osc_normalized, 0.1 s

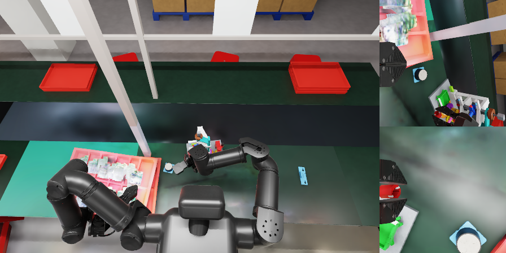R 386 26 90, 9 -3 -100, 83 55 6, 24. L 207 324 245, 75 -28 -59, -35 -94 0, 0. Camera -89 12 1319, 53 3 -85, 3 -100 -2

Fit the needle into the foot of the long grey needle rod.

[-0.016, -0.015, 0.050, 0.098, 0.042, -0.042, 1.00, 0.017, -0.042, -0.016, -0.013, 0.002, -0.017, 0.75]
